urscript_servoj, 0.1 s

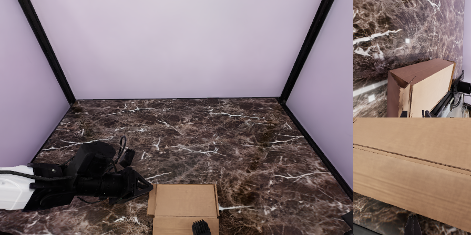R joints 108 116 58 -26 58 86, 57 -45 13, 81 25 -53, 27 -96 -4, 0. L joints -53 77 31 5 14 -64, 178 92 85, 25 -74 -63, -3 -66 75, 13. Camera -87 1 580, 76 0 -65, 0 -100 -1
servoj([1.8924, 2.0301, 1.0079, -0.4602, 1.0112, 1.5004]) # right
rq_move(255) # right
servoj([-0.9252, 1.3382, 0.5429, 0.0894, 0.2408, -1.1196]) # left
rq_move(218) # left

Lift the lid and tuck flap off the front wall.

servoj([1.8714, 2.0060, 1.0187, -0.3427, 1.0617, 1.4560]) # right
servoj([-0.9230, 1.3567, 0.4975, 0.0717, 0.3130, -1.1175]) # left
rq_move(244) # left
